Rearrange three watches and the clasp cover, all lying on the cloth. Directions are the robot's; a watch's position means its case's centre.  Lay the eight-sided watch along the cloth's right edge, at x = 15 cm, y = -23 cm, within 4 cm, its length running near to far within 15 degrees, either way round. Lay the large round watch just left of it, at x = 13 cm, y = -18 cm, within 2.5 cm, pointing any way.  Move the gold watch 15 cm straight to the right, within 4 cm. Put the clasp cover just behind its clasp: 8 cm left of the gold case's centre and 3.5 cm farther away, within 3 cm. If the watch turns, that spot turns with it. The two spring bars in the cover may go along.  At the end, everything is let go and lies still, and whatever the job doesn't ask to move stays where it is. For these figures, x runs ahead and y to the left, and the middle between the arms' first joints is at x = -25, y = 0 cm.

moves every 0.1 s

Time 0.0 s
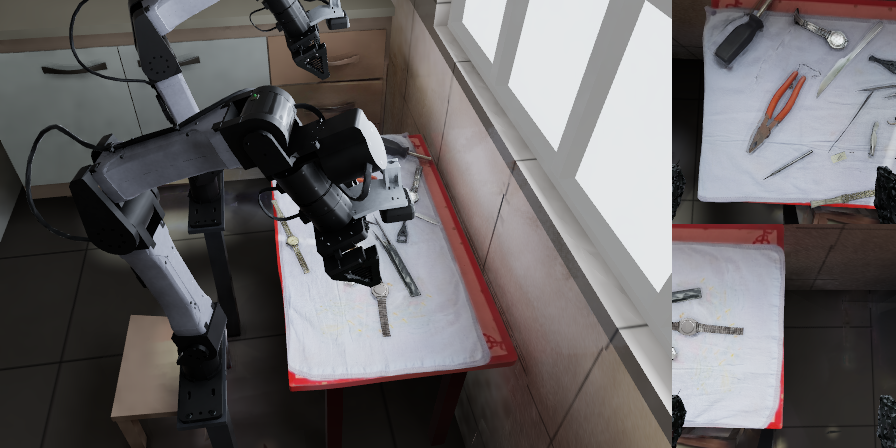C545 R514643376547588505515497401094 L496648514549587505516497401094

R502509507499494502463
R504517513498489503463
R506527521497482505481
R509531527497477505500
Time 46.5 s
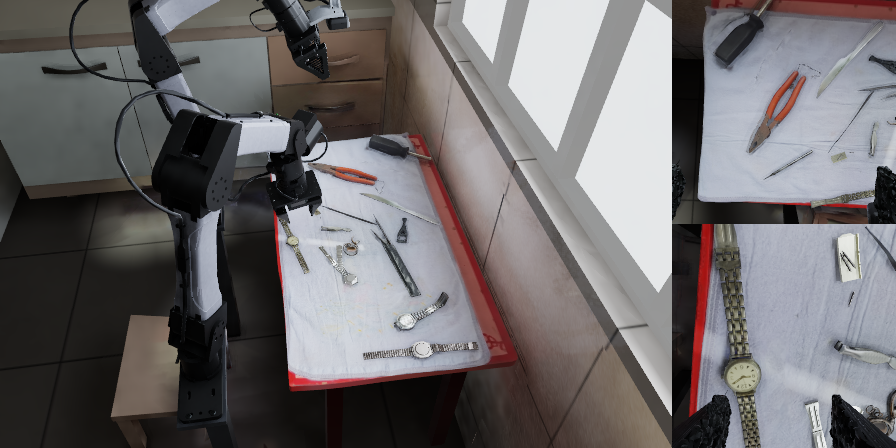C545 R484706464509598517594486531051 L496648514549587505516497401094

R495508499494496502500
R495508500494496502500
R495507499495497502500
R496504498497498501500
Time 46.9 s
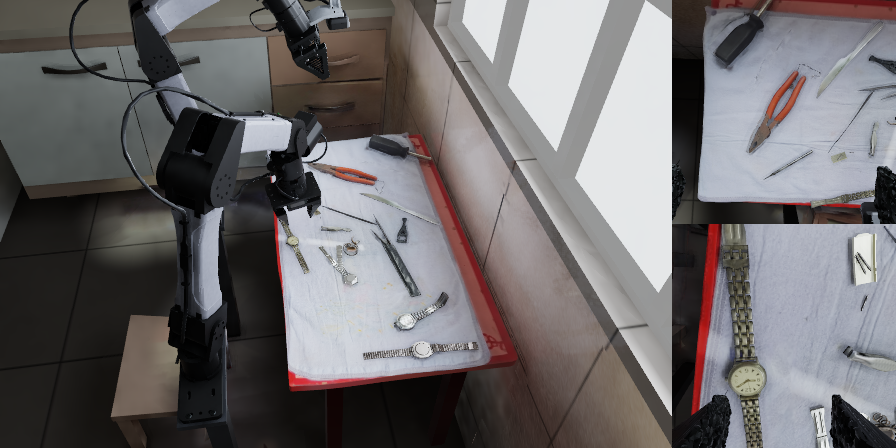C545 R484707464508599514593488534051 L496648514549587505516497401094

R498501498
hold
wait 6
R496509495497499501500
R493516491495498502500
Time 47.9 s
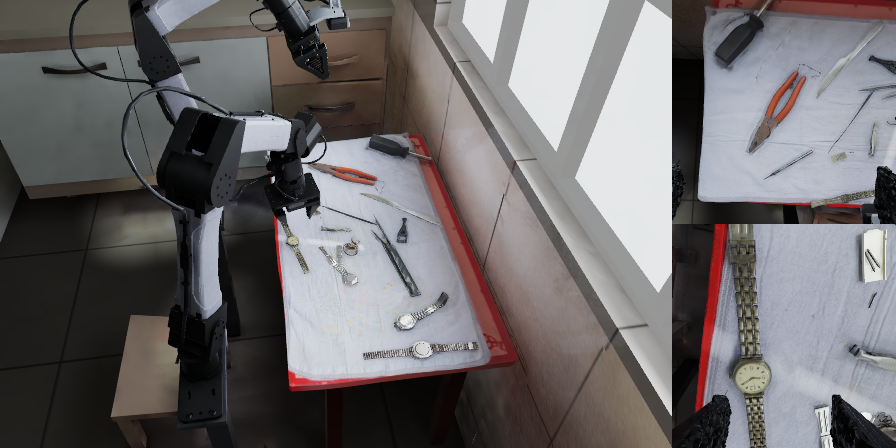C545 R483708463507599512593489536051 L496648514549587505516497401094

R490522487493497503500
R491522486493497503500
R492524486492498503500
R494522488493499503500
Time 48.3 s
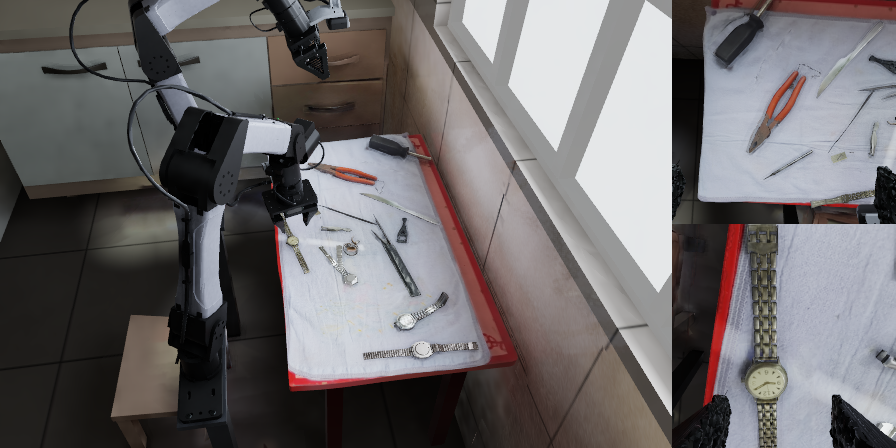C545 R481712462505600507592493538051 L496648514549587505516497401094

R495521489493499503500
R495520489494500503500
R496517490494500503500
R497517491495500503500
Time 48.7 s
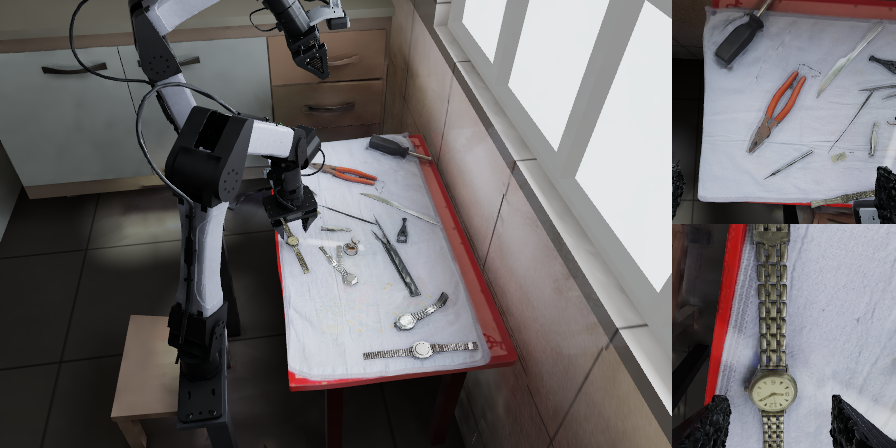C545 R481715461503600504592495539051 L496648514549587505516497401094

R498517492494500503500
R498513493496500502500
R499510495496500502500
R500507496
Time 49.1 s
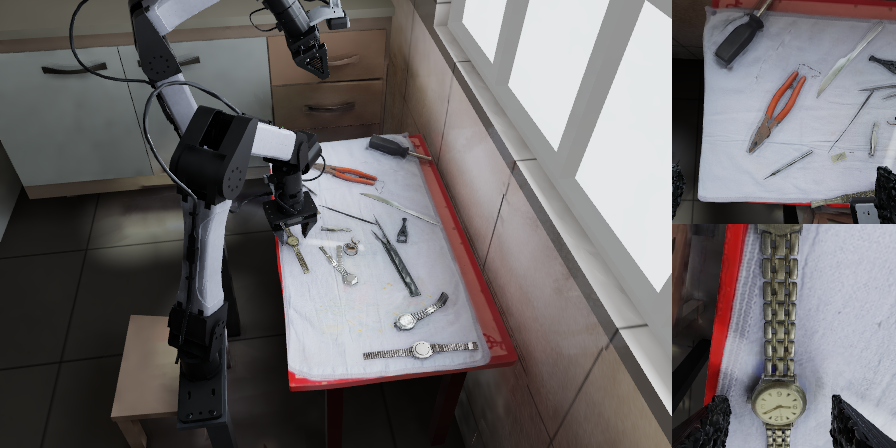C545 R480719460502600500592498539051 L496648514549587505516497401094

R500506496
R500505497
R500504497
R500503497
R500503497
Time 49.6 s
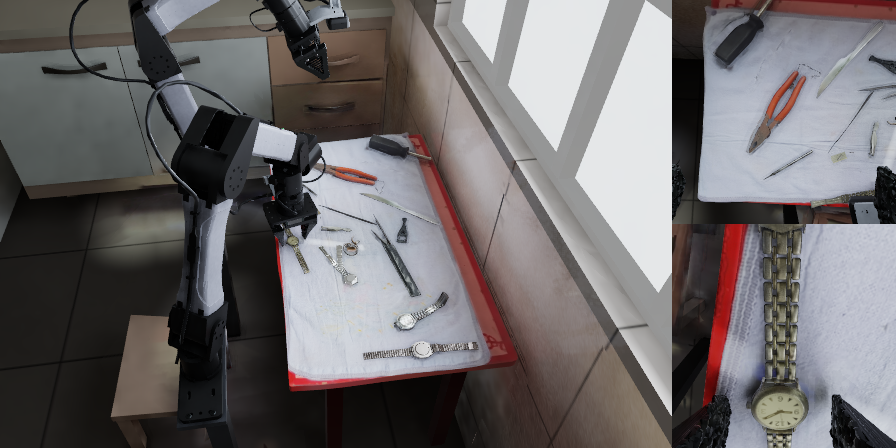C545 R480720460501600499592499539051 L496648514549587505516497401094

R500503497
R500502497
R500501498
hold
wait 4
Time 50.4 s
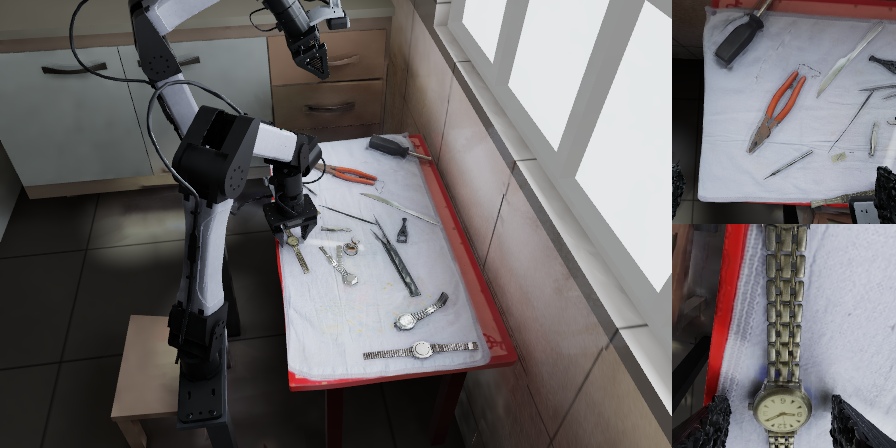C545 R480720459501600498592500539051 L496648514549587505516497401094

R500500499500500500467
R500500500500500500467
R500500500500500500483
R499500500500500500491
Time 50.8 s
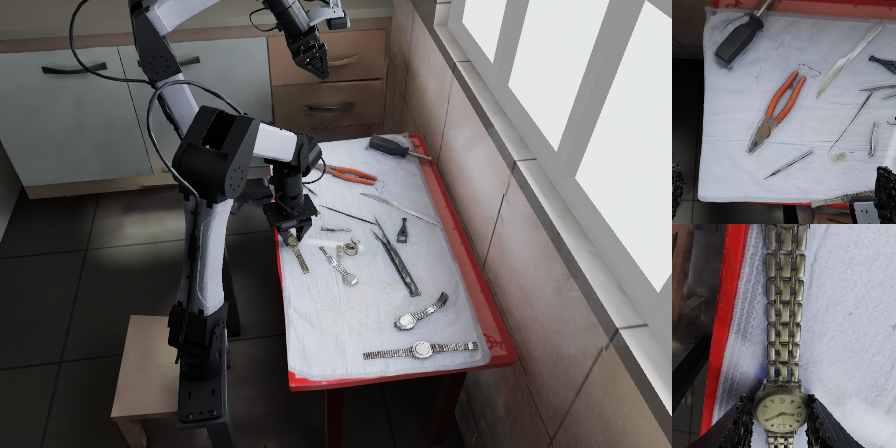C545 R480720459501600498592500539028 L496648514549587505516497401094

R500500500500500500491
R500500500500500500491
R500495500
R500489500
R500489500
R501490501
R500492501
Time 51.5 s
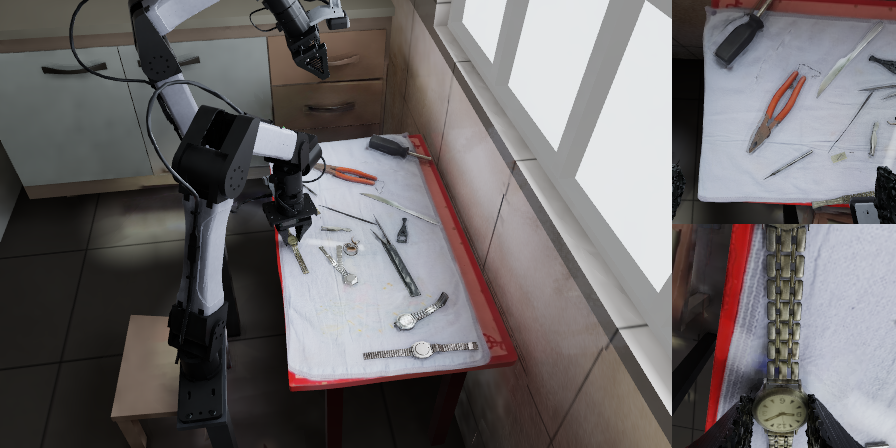C545 R480719459500600497592501539028 L496648514549587505516497401094

R500493502
R501493502
R501493502
R501493503
R501493503
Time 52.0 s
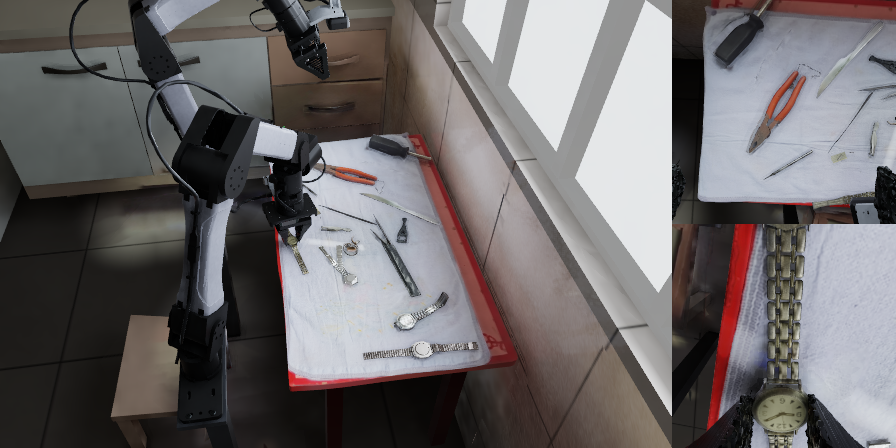C545 R480719458500600496592501539028 L496648514549587505516497401094

R501494503
R501495502
R501495502
R501496502
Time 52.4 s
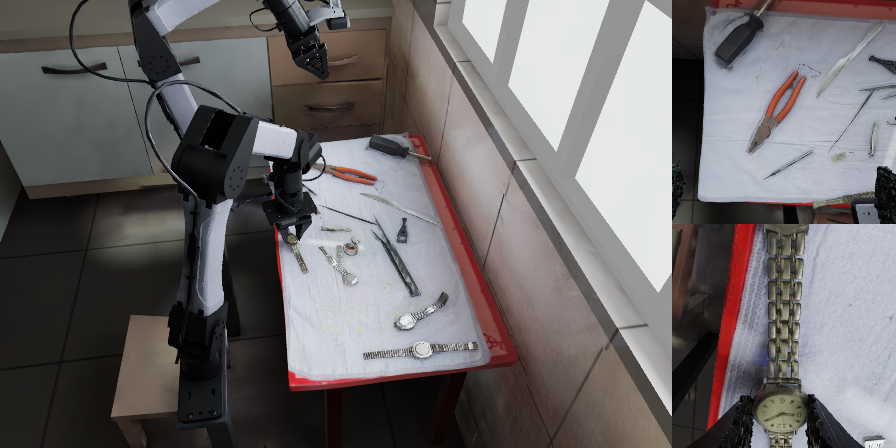C545 R480718459501600497592501539028 L496648514549587505516497401094

R501497501
hold
hold
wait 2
R503501487500502500490
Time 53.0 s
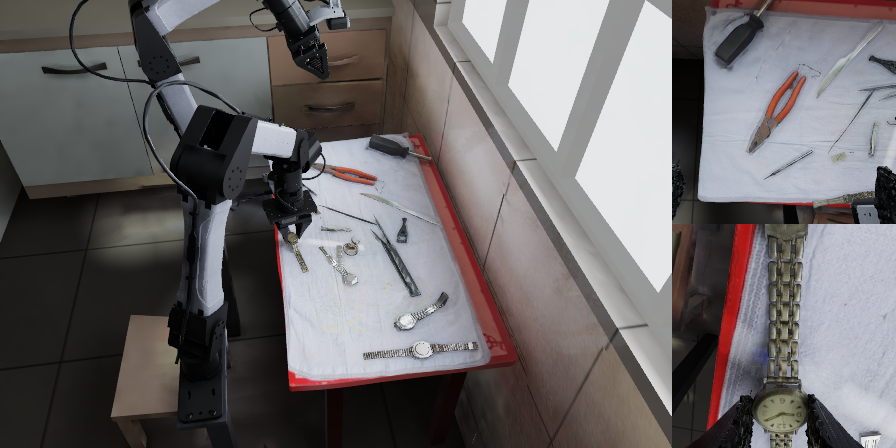C545 R480717459501600498592500539028 L496648514549587505516497401094

R505502473500504500490
R507503459500505500490
R510506454500506500490
R508507469501504500490
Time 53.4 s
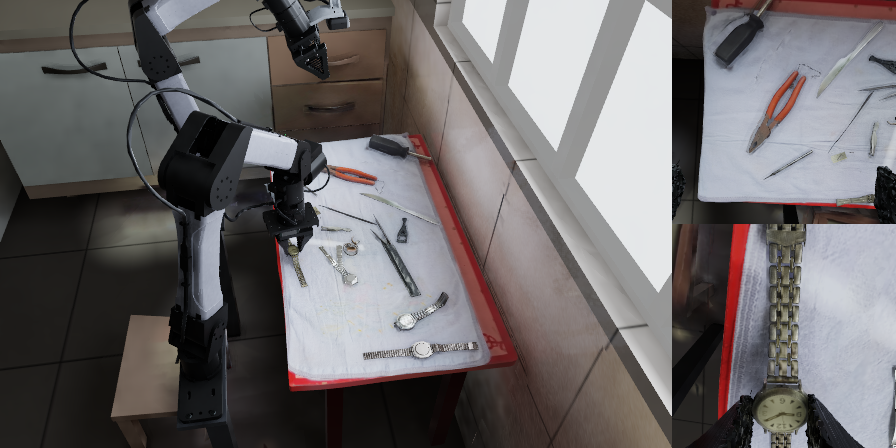C545 R482716447500600497594501534028 L496648514549587505516497401094

R508508471501503500490
R508508469501502499490
R506508472
R506507471501502500490
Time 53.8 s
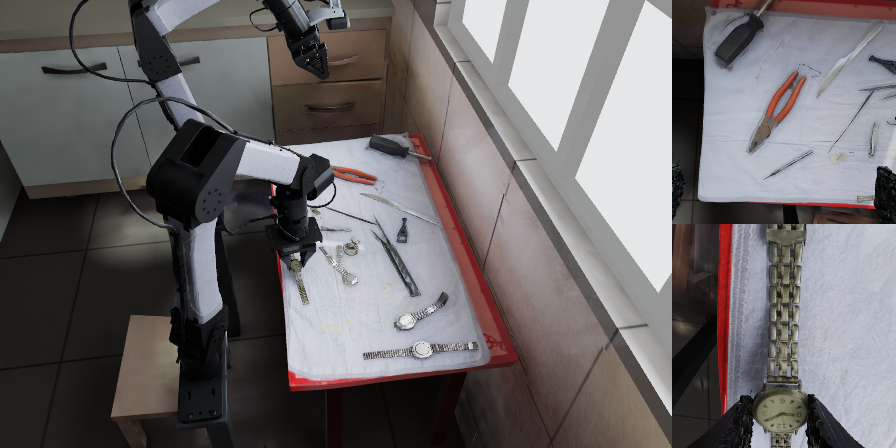C545 R483716437500600497595500531028 L496648514549587505516497401094

R506507473
R506508470
R504508480
R503508485
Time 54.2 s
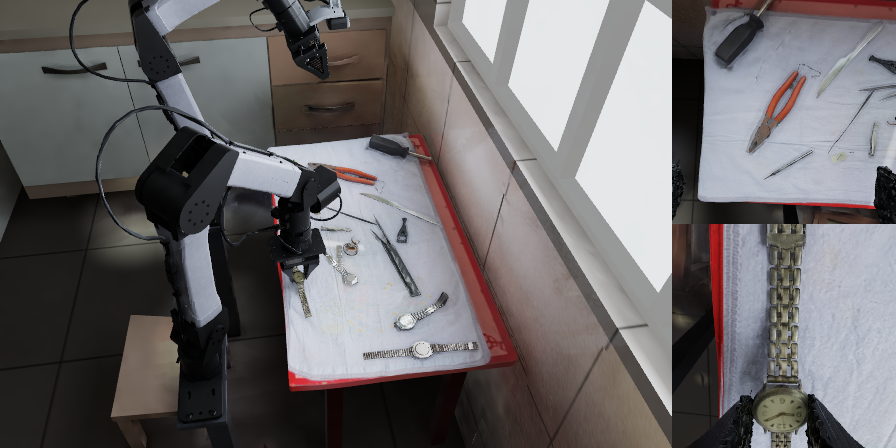C545 R485716429501600498596500530028 L496648514549587505516497401094

R502509486
R502510484
R502509485
R502509488
